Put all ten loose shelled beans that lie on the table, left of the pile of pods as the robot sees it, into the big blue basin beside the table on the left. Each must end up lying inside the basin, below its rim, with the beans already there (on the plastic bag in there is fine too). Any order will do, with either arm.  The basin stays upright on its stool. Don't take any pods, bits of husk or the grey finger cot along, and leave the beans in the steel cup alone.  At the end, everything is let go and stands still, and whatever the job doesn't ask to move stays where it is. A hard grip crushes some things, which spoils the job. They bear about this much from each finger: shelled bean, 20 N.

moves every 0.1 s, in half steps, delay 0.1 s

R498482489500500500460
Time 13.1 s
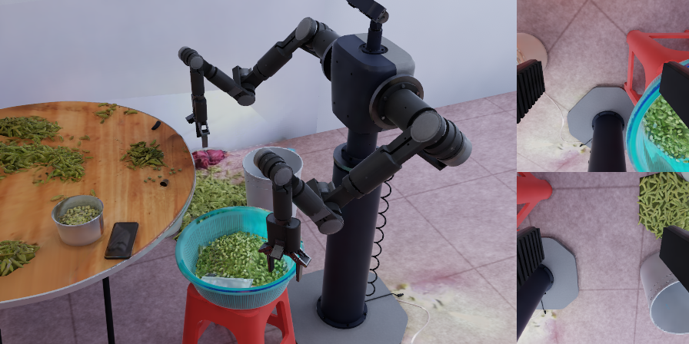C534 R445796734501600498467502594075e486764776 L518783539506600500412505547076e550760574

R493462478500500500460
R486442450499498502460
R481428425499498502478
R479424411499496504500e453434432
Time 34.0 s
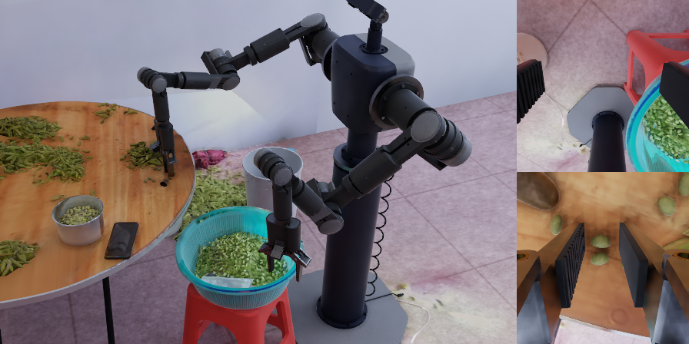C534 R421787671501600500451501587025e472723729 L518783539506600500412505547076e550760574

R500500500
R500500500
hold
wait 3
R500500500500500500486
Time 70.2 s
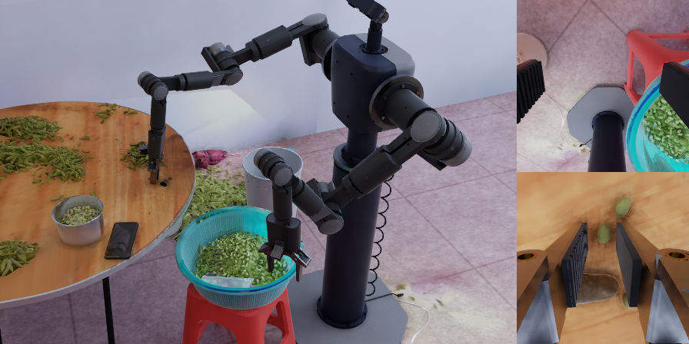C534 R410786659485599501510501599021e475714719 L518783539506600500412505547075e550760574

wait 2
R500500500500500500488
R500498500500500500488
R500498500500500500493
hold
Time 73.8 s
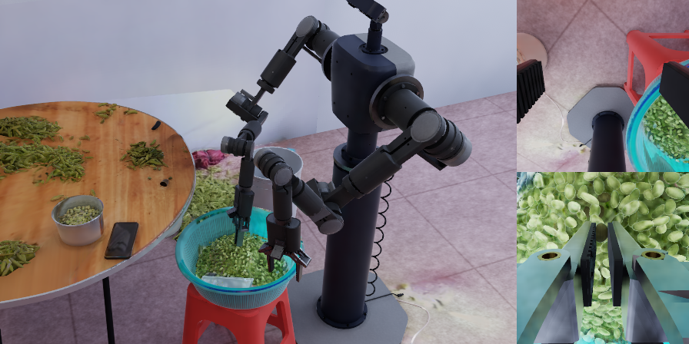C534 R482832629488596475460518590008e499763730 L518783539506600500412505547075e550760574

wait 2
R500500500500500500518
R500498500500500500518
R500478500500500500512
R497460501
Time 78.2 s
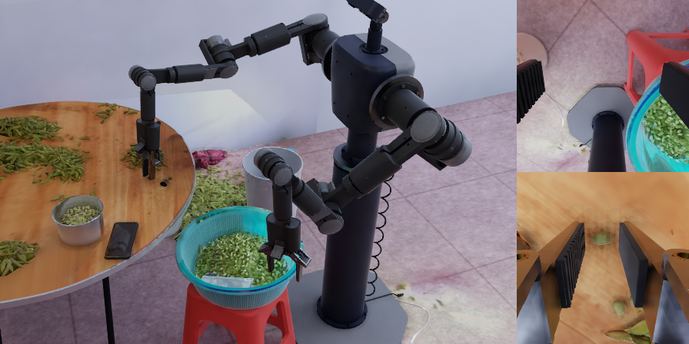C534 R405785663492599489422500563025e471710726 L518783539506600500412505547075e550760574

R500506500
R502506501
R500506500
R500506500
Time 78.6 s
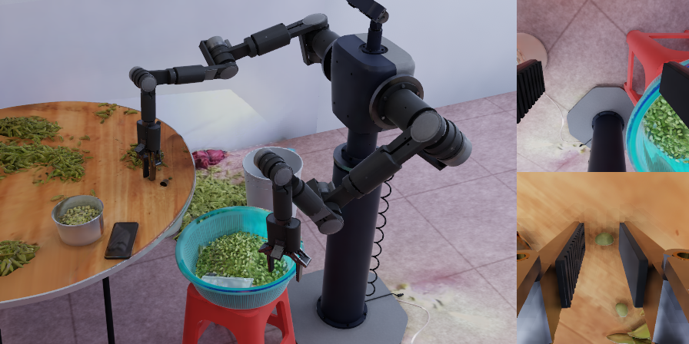C534 R405786663492599489422500563025e471711726 L518783539506600500412505547075e550760574

R502506501
R502506501
R500506500
R500500500
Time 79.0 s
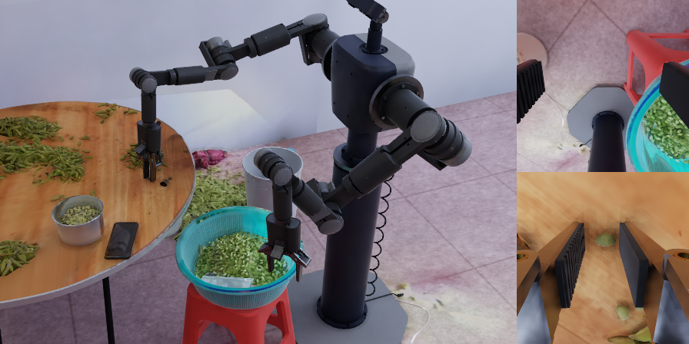C534 R405787663492599490422500563025e471712726 L518783539506600500412505547075e550760574

R500500500
hold
hold
R500500500500500500486
R500500500500500500486
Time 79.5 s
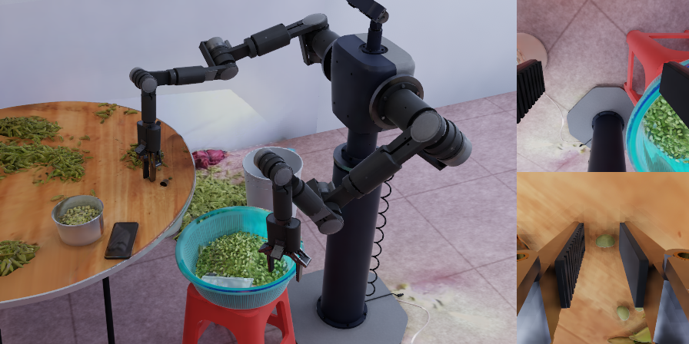C534 R405787663492599489422500563022e471712726 L518783539506600500412505547075e550760574

R500500500500500500492
hold
R507488498
R514474497
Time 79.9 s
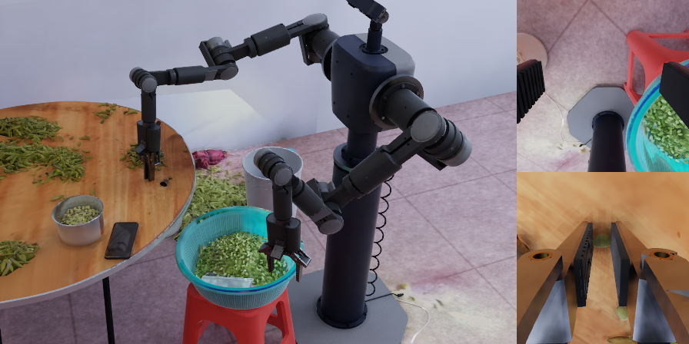C534 R405786663492599489422500563013e471712726 L518783539506600500412505547075e550760574

R539456491
R561442484497500501500
R566444482497500503500
R570448483495502502500
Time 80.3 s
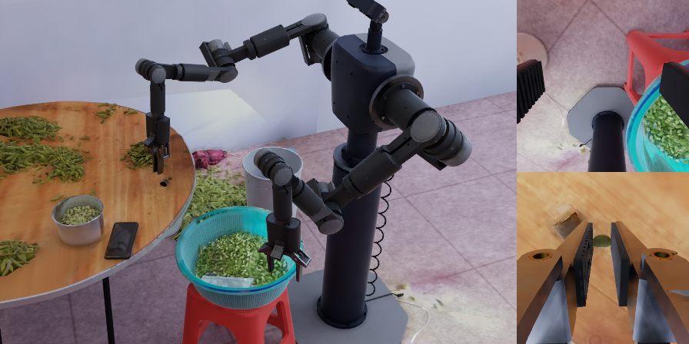C534 R416776659492599488423501563013e471716729 L518783539506600500412505547075e550760574

R573448482
R573450482495500502500
R574448478494500504500
R574450478495500502500
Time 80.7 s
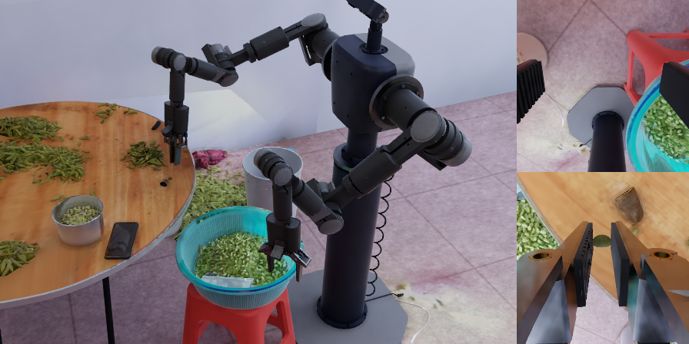C534 R431764656490598485424503565013e471721730 L518783539506600500412505547075e550760574

R577450477495500502500
R577450477495500502500
R565456479495500502500
R556464482495502502500
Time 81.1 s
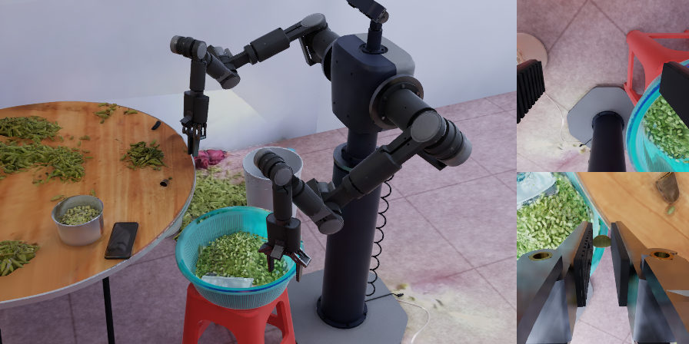C534 R447754652489598482425504566013e473722728 L518783539506600500412505547075e550760574

R529482489
R506494496
R502500501
R500500500
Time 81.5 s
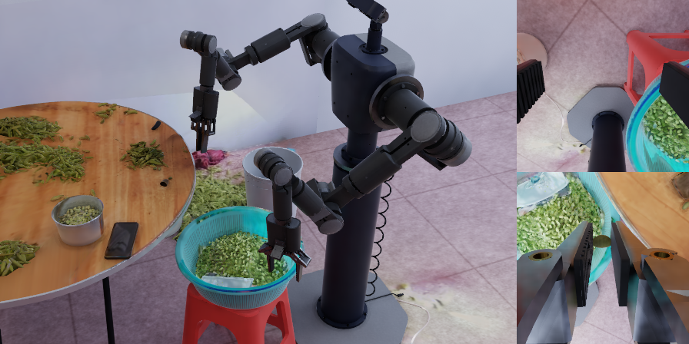C534 R453750650488597480425504566013e474723725 L518783539506600500412505547075e550760574

R498520493e504512501
R501572475500502500500e513540500
R509638457501506498500e527576501
R526692448501506498500e544604503
R547726447e559620507
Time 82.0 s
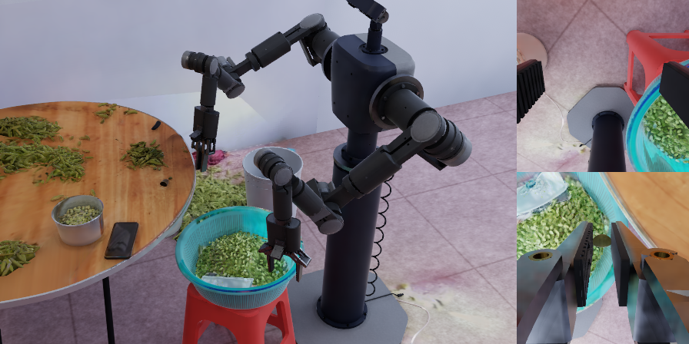C534 R453770643486597479427504568013e478733726 L518783539506600500412505547075e550760574

R574736450501500498500e571620511
R596726458499498497500e578612514
R605694468496496499500e575596517
R597648478496494499500e563572514
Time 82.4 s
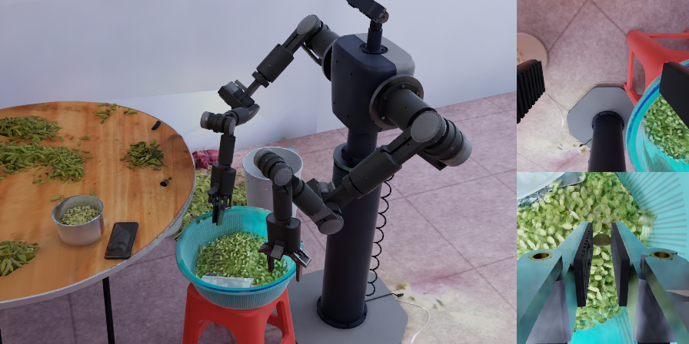C534 R467816631485596477427505568013e491755727 L518783539506600500412505547075e550760574

R567590491e542542509
R530534498e516516502
R508506501
hold
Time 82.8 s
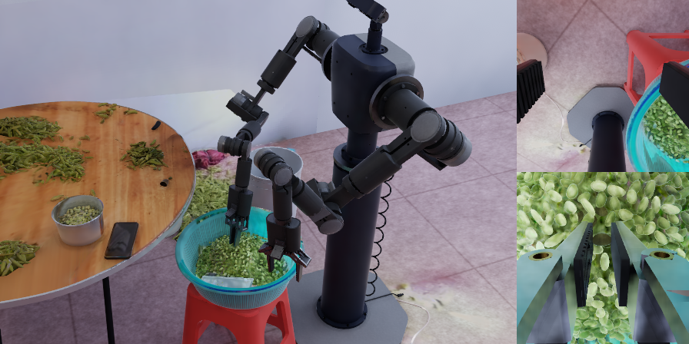C534 R478832629487596476425506566013e499764729 L518783539506600500412505547075e550760574

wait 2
R500500500500500500510
R500500500500500500510
R497480501500500500507
R497460501
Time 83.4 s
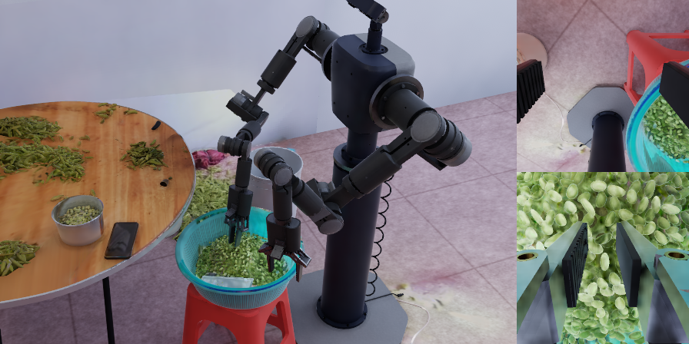C534 R478832630487596476426506567021e499763729 L518783539506600500412505547075e550760574

R488426504501502498500
R480402508503504497500
R468396512505504498500
R462398518508506496500e454432481
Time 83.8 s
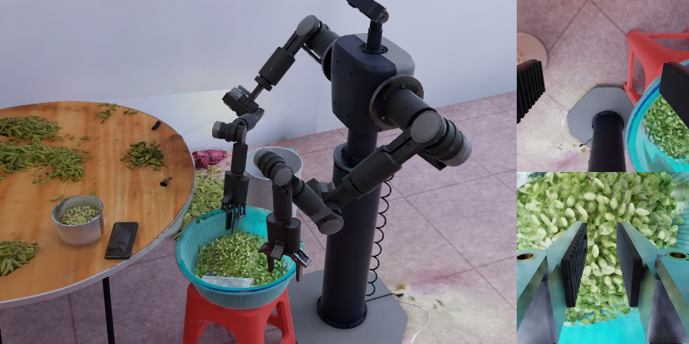C534 R475816632488597479427506569021e494757727 L518783539506600500412505547075e550760574

R449402522508506496500e450428484
R441404527508506496500
R437412532508508495500
R434416535508508495500
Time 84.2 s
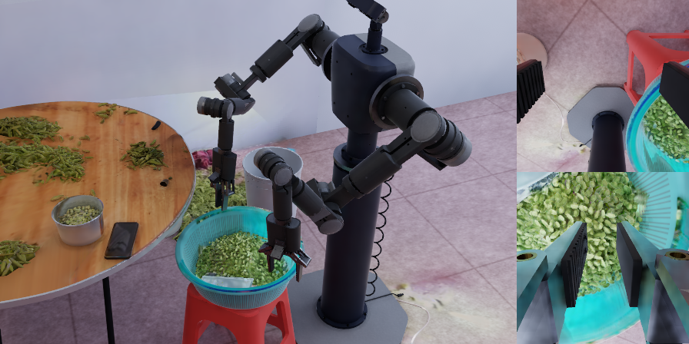C534 R466796637492599486430505572021e485743723 L518783539506600500412505547075e550760574

R431420539508508495500
R427424542508506495500
R425430543508506496500
R424432545508508496500
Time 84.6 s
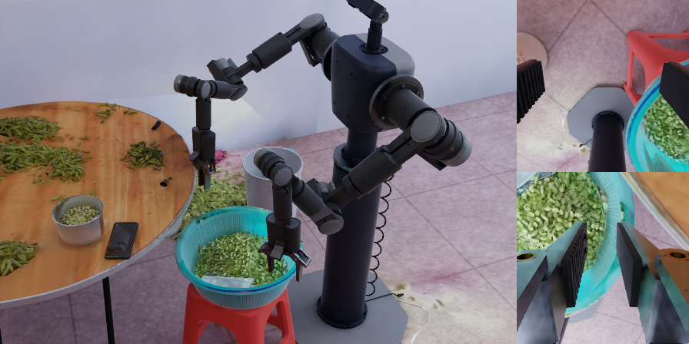C534 R452780646496600493434503575021e478728722 L518783539506600500412505547075e550760574

R434442540508508495500
R443454533508508495500
R470474517505504498500
R492490504
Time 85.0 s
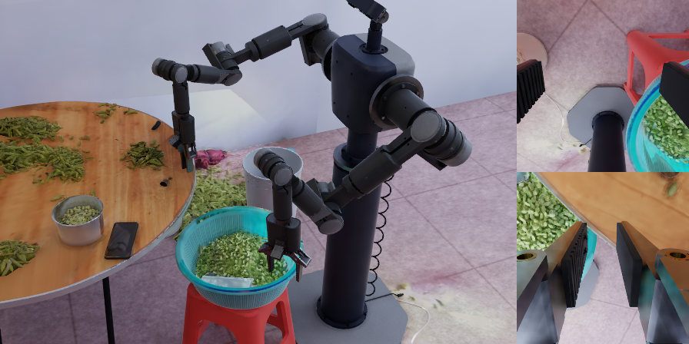C534 R439770655500600500438500579021e475715721 L518783539506600500412505547075e550760574

hold
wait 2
R469526514e497510508
R411580551e492530523
R408596566e492536527
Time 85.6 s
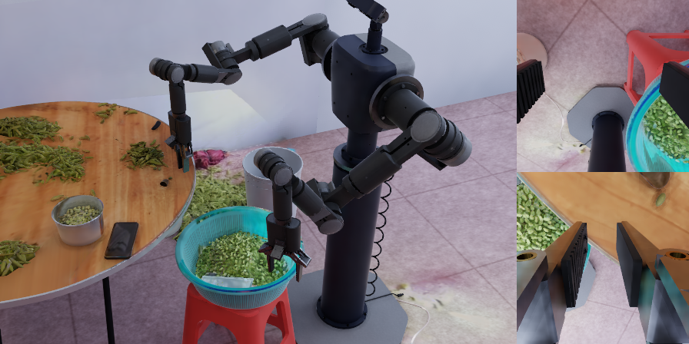C534 R433774657499600499437500578021e474715721 L518783539506600500412505547075e550760574

R462552539e496520518
R496512511
hold
hold
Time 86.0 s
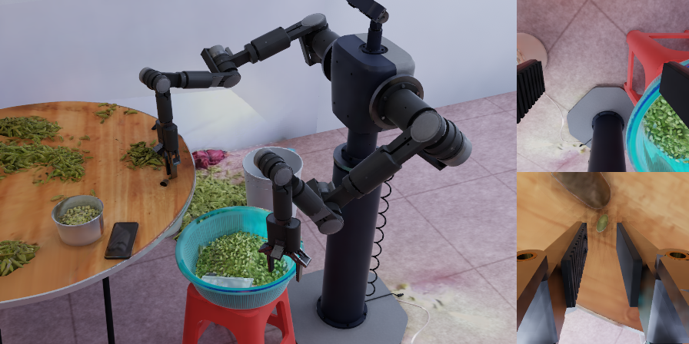C534 R425784664500600500438500579021e473719725 L518783539506600500412505547075e550760574

hold
R500502500
R500504500
R499506502
R499506502
R499504502
R500504500
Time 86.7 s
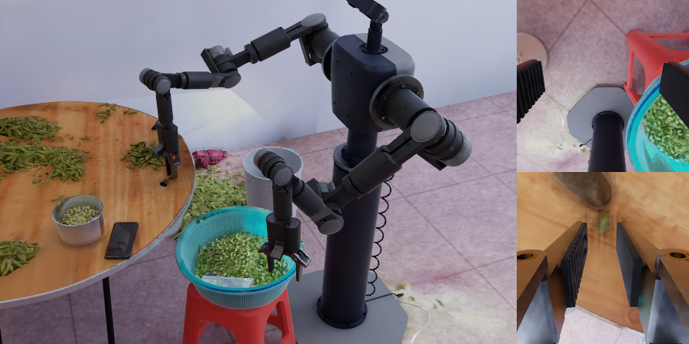C534 R425785664500600500438500579021e473719725 L518783539506600500412505547075e550760574

R500506500
R500506500
R499506502
R499506502
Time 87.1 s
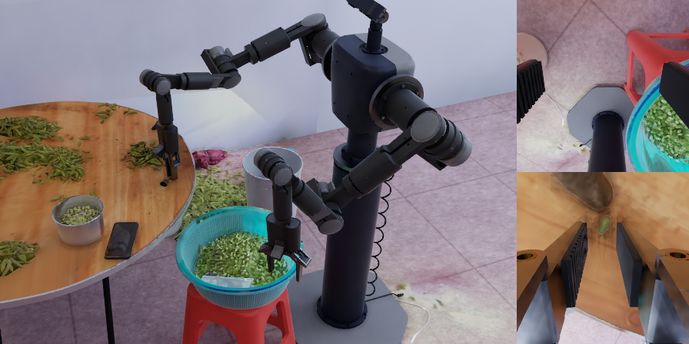C534 R425786664500600500438500578021e473720725 L518783539506600500412505547075e550760574

R499506502
R500504500
R500504500
R498504499
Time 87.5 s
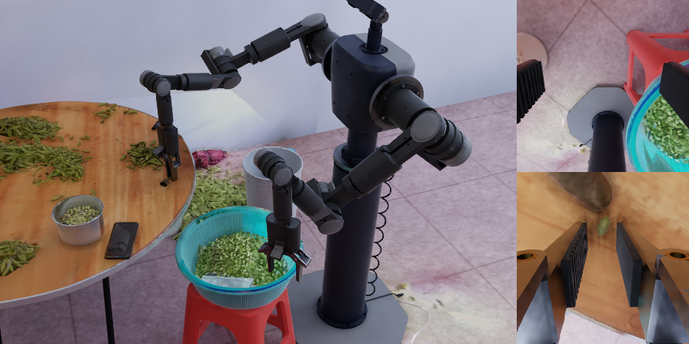C534 R425787664500600500438500579021e473720725 L518783539506600500412505547075e550760574

R496502499
R497502497
hold
hold
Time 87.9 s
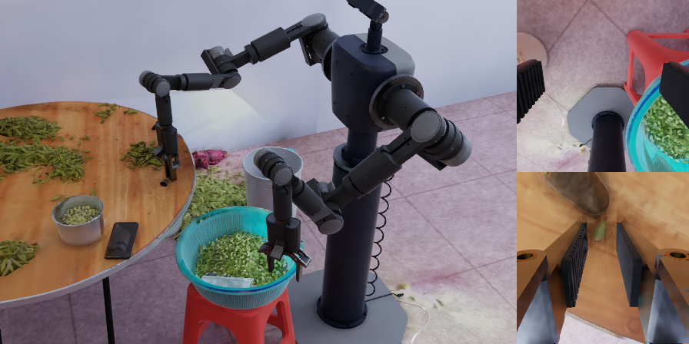C534 R424787664500600500438500579021e473720725 L518783539506600500412505547075e550760574

hold
hold
hold
R500500500500500500488
R500500500500500500488
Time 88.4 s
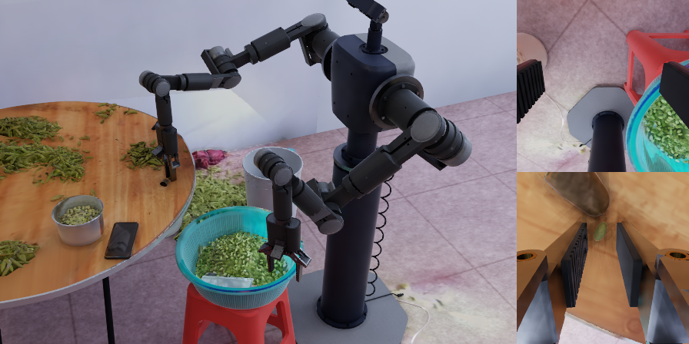C534 R424787664500600500438500579019e473720725 L518783539506600500412505547075e550760574

R500498500500500500492
hold
R501490503
R503478503
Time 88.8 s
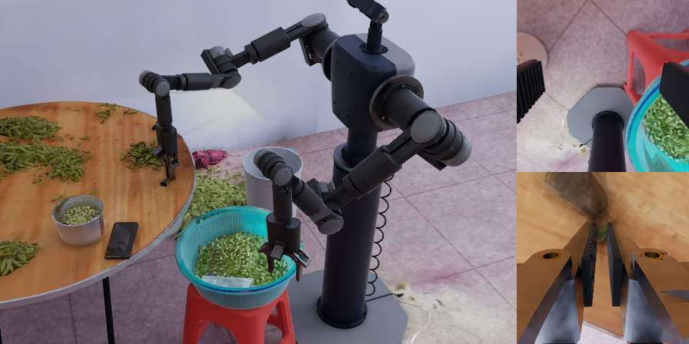C534 R424787664500600500438500579008e473719725 L518783539506600500412505547075e550760574

R519464488
R536454473
R548452462497492503500
R556450457496484505500
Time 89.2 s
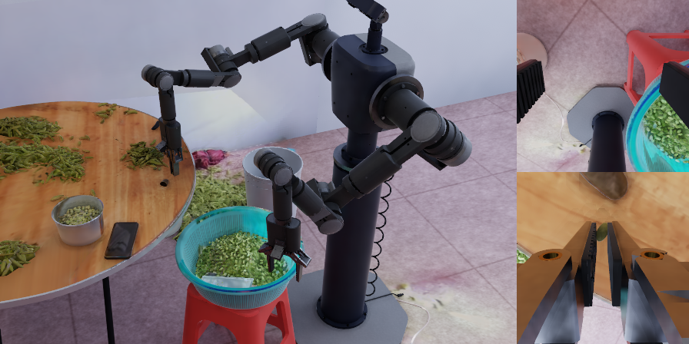C534 R429779661500600500438500578008e474718723 L518783539506600500412505547075e550760574

R558452457495474509500
R559452455492468510500
R559454455491466512500
R559454455491466512500
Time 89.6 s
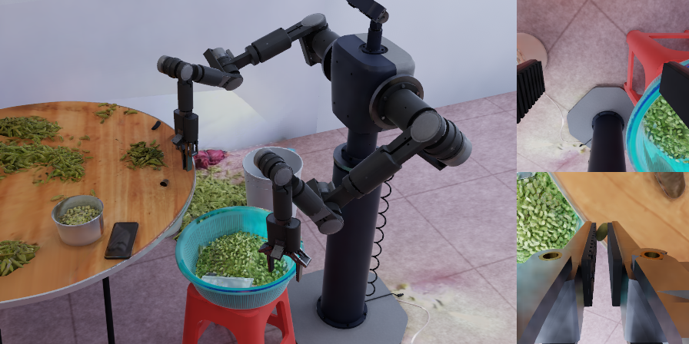C534 R442768652494600494424499564008e475720722 L518783539506600500412505547075e550760574

R552460464491466512500
R543466469491464512500
R521484484495480507500
R503498497e496492505
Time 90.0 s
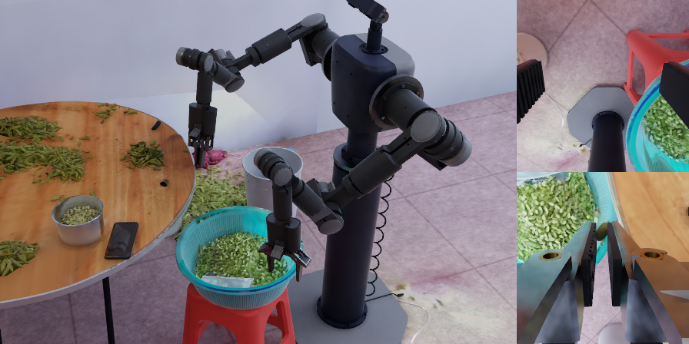C534 R452760644489598486410496543008e476721721 L518783539506600500412505547075e550760574

Re496492505
hold
hold
hold
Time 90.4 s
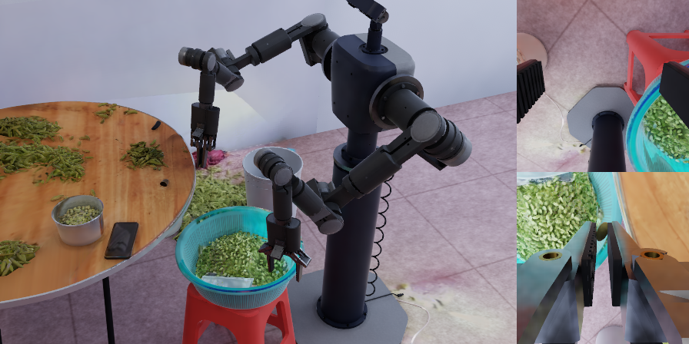C534 R453760643489598485409496542008e476722721 L518783539506600500412505547075e550760574

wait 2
R499520496e504510499
R499578478499492504500e513546505
R509650465500484506500e526588510
R530702460500478506500e543618518
R558728457497472508500e559632526
